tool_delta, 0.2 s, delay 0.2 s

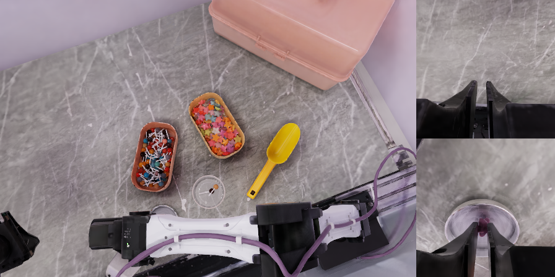R -142 726 -63, -13 96 -24, -88 0 47, 13. L -388 598 -77, -15 93 34, 92 0 40, 13. Camera 752, -1 97 24, 100 1 0

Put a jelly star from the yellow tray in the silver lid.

R502500501500499500513 L500500500500500500499
